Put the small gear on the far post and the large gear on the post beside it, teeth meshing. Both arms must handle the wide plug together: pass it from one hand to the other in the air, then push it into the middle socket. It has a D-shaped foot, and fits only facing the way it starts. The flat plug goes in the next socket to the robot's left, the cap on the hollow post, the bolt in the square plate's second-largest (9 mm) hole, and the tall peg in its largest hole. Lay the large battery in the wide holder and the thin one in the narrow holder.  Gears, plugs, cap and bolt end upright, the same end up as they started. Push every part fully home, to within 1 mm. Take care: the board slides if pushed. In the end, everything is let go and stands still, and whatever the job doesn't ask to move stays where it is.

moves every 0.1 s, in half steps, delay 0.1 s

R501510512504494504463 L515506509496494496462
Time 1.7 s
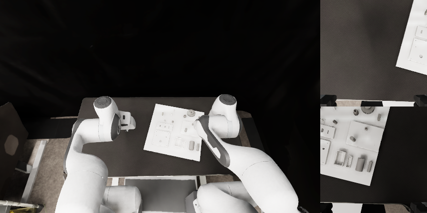C557 R570725361498600497600502504079e575638248 L444722360501600503600499506078e450639243

R502522522506486506464 L532514520494486494462
R505540536511476511480 L555524534487476489478
R506558546513470515500 L576534546481470485500
R503558542511472513509 L572534548481472487510
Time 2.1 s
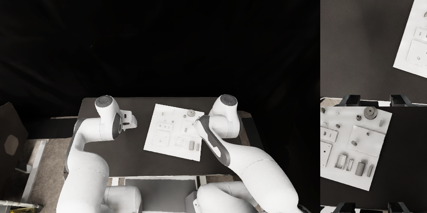C557 R571726365496600503599504511037e576637250 L448723362504600501599496512036e450638245

R502562544511470515500 L577540554479470486500
R500564548513468515500 L579540558479468486500
R500558544511470515500 L573538554481468485500
R502562546511470515500 L577540558479468486500
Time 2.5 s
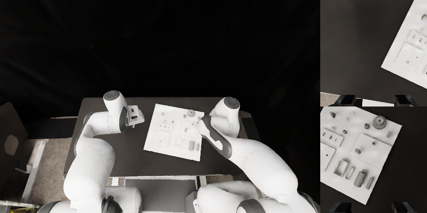C557 R572733371489599509596509525041e578635258 L458727367510599494596491526039e450634257

R502564550513468515500 L581540560479466484500
R502560548513470513500 L575538554481468485500
R504562550513468513500 L579540556481466485500
R504564554515466513500 L581542558479466484500
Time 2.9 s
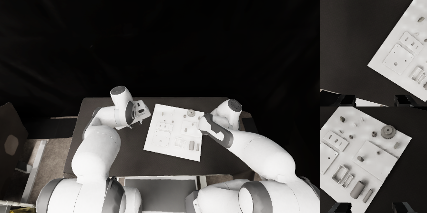C557 R572740378480597515591513540041e581633269 L468732373519598488591488540039e450632270

R504556554513470513500 L577538554481468485500
R507560558515468511500 L579540558479468486500
R509562561515466511500 L583542560479466486500
R509558557515470507500 L577538554481468485500
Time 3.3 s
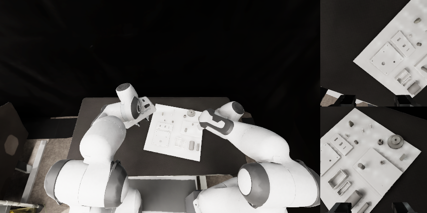C557 R572748384469593519583517554041e582632281 L478736379528595483583486554039e451632281

R511560561515468507500 L581542556479466486500
R511564565517468507500 L583542558479464484500
R509558559515468507500 L577540554481468485500
R511562561515466507500 L579542558481466485500
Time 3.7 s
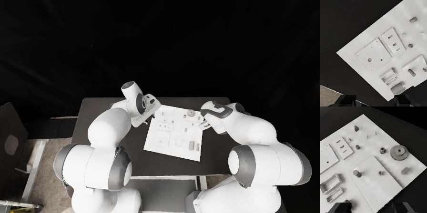C557 R573754391460589522573516567041e578633294 L488740386537591480572485568039e452633293

R509564563515466509500 L583542560479466486500
R509560559513468509500 L577540554481468487500
R511564561515468509500 L581542556479468486500
R513568563515466511500 L585542557479466486500
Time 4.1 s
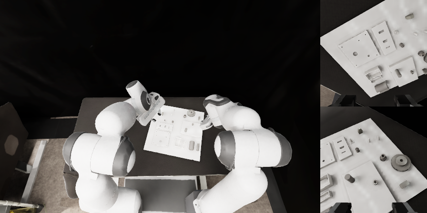C557 R574761398453585522561514578041e571636307 L498744392546586479561487578039e454636303

R513562559515470511500 L579540556481468485500
R513566561515468511500 L581542558481466485500
R509570561517466513500 L583544560479464486500
R507564558515468513500 L577540554481468485500
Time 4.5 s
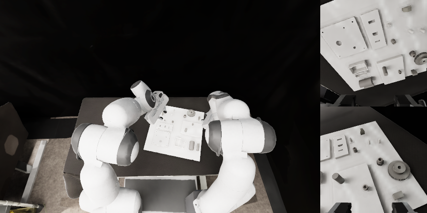C557 R575768405445581521548510587041e567642320 L509749398555581480547490588039e456640312

R507568558515470513500 L577544554481470485500
R506566554515472513500 L572546550481470487500
R504562550515474511500 L566546547483472489500
R503552542511480509500 L555540540485478491500
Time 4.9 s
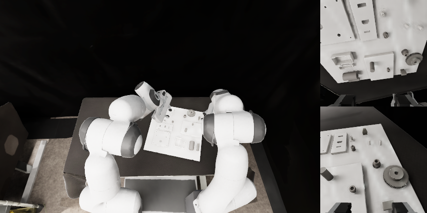C557 R576775412437576518534506594041e567650331 L518753404563576481534495594039e458645320

R501548536509484509500 L545540533489482493500
R500544530507486507500 L534538527492486495500
R500540524507488507500 L528536522494488494500
R500536520507492507500 L524532518494490496500
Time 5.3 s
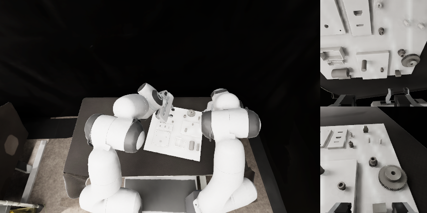C557 R577781416434574516527503596041e567655337 L523758407566573483528498596039e459649325

R499532518504492506500 L521530516494490496500
R499530516504494506500 L521528516496490496500
R499528516504494506500 L521526516496490496500
R499528514505494508500 L523528514496492496500
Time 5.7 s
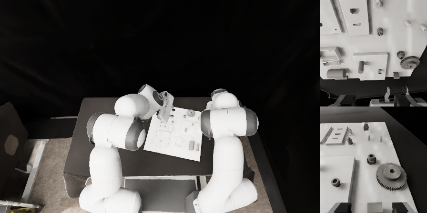C557 R577784417433573515524502597041e568659340 L524761409567572483525499597039e460651328

R501524512504494506500 L519522513496492496500
R501520510504496506500 L517518511496494498500
R501516508502498504500 L515514509498494498500
R498512506 L513510509
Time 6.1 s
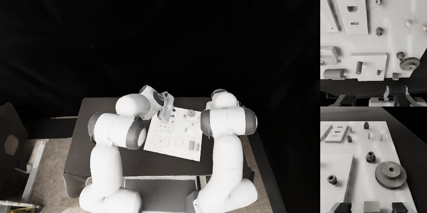C557 R577786418432572515522501598041e568660342 L525763409568571484524500597039e460652329

R498510506 L513510507
R498510506 L513510507
R498510504 L512510505
R500508504 L508508505
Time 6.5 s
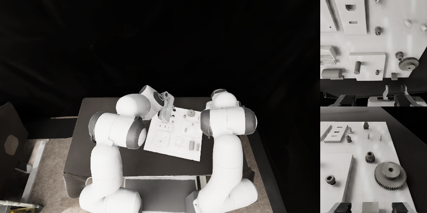C557 R577786419431571515522501598041e568661343 L526763410569571484523500597039e461653330

R500504502 L504504504
hold
hold
hold
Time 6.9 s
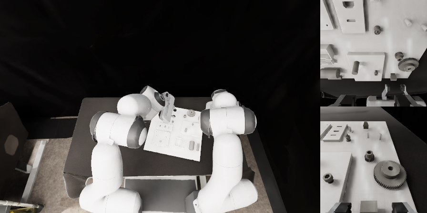C557 R577788419431571515521501598041e569662344 L527764410569571485522500598039e461654331

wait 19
R498510498500498500500
R498520498
R498526498
R500534500
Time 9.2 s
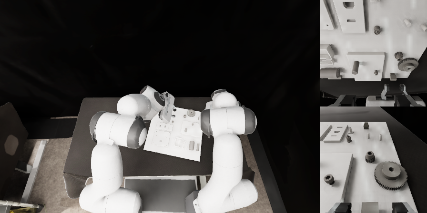C557 R576787419430570514521501598041e569662344 L527764410569571485521500598039e461653331

R502532504
R504534506
R507534507
R507532509
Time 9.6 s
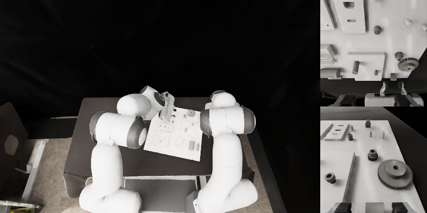C557 R576790418430570514521502598041e568663344 L527764410569571485521500598039e461653330

R507534511
R507536513
R507534515
R509530517
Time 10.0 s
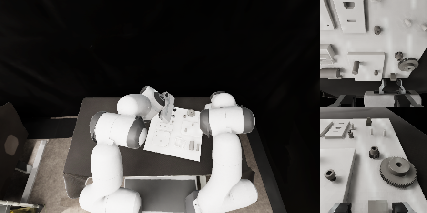C557 R575792417430570514521502598041e568664345 L527764410569571485521500598039e461653330

R509526517
R509522517
R509520517
R509518517
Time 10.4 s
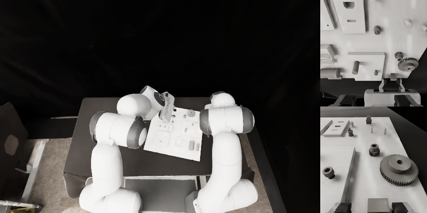C557 R575793417430570514521502598041e569665346 L527764410569571485521500598039e461653330

R507518513
R505514510
R502508506
hold
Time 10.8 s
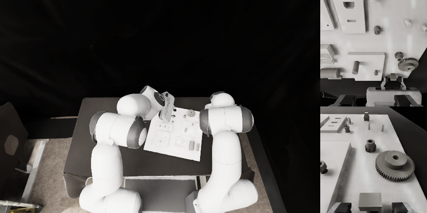C557 R576795419430570514521501598041e569667347 L527764410569571485521500598039e461653330

hold
R500496498
R500496498
R500496496
R500496496
R500496496
R500496496
R500496496
R500496496
R500496496
R500496496
R500496496
R500496496
hold
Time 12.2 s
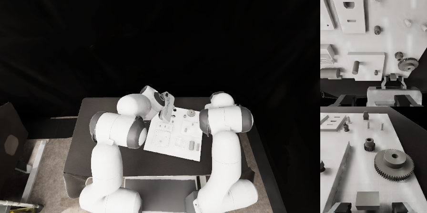C557 R577796419430570514520500598041e569668348 L527764410569571485521500598039e461653330

hold
hold
hold
hold
